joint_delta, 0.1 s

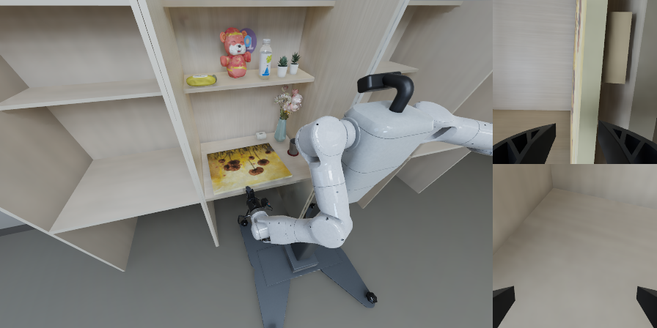R joints 12 29 -36 -111 59 13 23, 358 -413 204, 74 31 -60, 37 -93 -1, 89. L joints 134 -91 -123 -83 92 -33 46, 204 385 51, 99 4 -11, -10 -6 -99, 42. Camera -359 535 821, 70 -18 -69, -25 -97 0

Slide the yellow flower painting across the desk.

L490509508529523519537501
